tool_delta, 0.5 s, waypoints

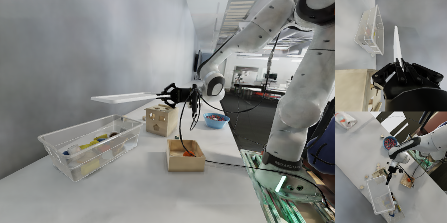R -38 132 699, -98 6 -20, -8 -100 6, 13. Camera 358, 2 29 96, 100 -6 0

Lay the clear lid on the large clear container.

R636506589501519500487
